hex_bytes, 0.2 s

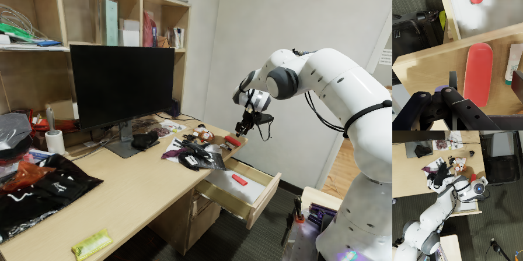R 328 529 1160, -13 98 17, -79 0 -61, 62. Camera 603, 4 42 91, 99 -11 0

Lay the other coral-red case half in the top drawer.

6F98308107FC8057FA4B4
